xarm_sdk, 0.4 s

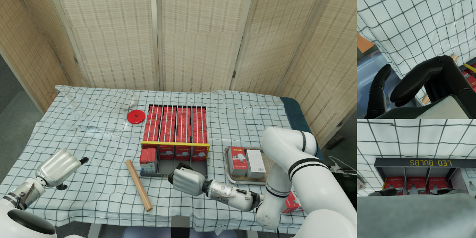R 319 -19 113, 61 3 -79, -1 100 2, 67, tips -14 84 130, -25 142 140, -30 84 91, -39 83 66, -55 82 58. L 281 357 168, 21 -7 -98, 84 -49 22, 87, tips 2 73 139, 14 150 148, 20 81 84, 34 84 73, 49 86 63. Camera -44 12 827, 66 -1 -75, 1 -100 2
right.set_servo_cartesian([318.7, -19.0, 113.5, 178.5, 38.0, 179.9])
right.set_gripper_position(593)
right.move_thumb(-14.0, 83.9, 130.1)
right.move_index(-25.4, 142.1, 140.3)
right.move_middle(-30.3, 84.0, 90.7)
right.move_ring(-38.9, 83.0, 65.9)
right.move_little(-55.2, 82.3, 58.4)
left.set_servo_cartesian([280.9, 357.1, 168.2, 167.5, -2.4, 60.1])
left.set_gripper_position(777)
left.move_thumb(2.4, 72.5, 138.7)
left.move_index(14.3, 149.6, 148.2)
left.move_middle(19.6, 81.3, 84.2)
left.move_ring(33.8, 83.9, 72.6)
left.move_little(49.1, 85.9, 62.6)

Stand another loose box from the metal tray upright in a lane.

right.set_servo_cartesian([325.5, -75.8, 112.5, 180.0, 34.2, 180.6])
right.set_gripper_position(653)
right.move_thumb(-13.9, 84.6, 129.6)
right.move_ring(-39.0, 82.9, 66.0)
left.set_servo_cartesian([281.1, 357.3, 168.3, 167.5, -2.4, 60.1])
left.set_gripper_position(800)
left.move_thumb(2.4, 73.2, 138.3)
